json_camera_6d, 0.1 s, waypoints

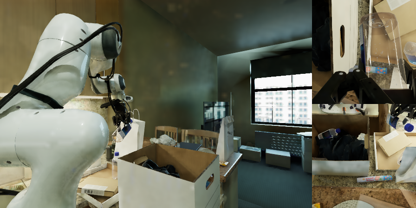R -202 159 917, 15 98 -14, -81 21 55, 58. Camera 514, -1 -100 0
{"arm": {"position": [-0.202, 0.159, 0.917], "rotation": [-0.571, -0.029, -0.820, -0.806, 0.206, 0.554], "gripper": 0.058}}

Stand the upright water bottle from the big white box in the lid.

{"arm": {"position": [-0.241, 0.164, 0.939], "rotation": [-0.563, 0.136, -0.815, -0.787, 0.215, 0.579], "gripper": 0.018}}
